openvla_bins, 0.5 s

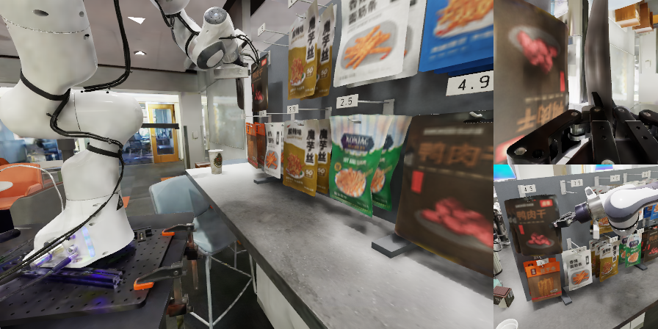R -45 -415 944, 15 12 98, -99 -1 15, 7. Camera 291, -3 -98 -19

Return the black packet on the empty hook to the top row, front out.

139 127 133 128 128 128 20
